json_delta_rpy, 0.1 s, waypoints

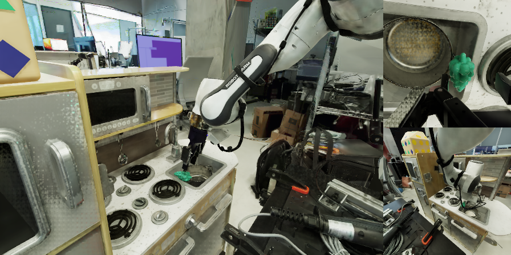R 664 -99 138, 13 17 -98, -21 97 14, 59. Camera 241 396 549, 60 -71 -36, -75 -66 3

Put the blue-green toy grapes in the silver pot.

{"arm": {"position": {"x": 12.2, "y": 5.6, "z": -49.7}, "rotation": {"roll": 0.1, "pitch": -0.6, "yaw": 0.5}}}
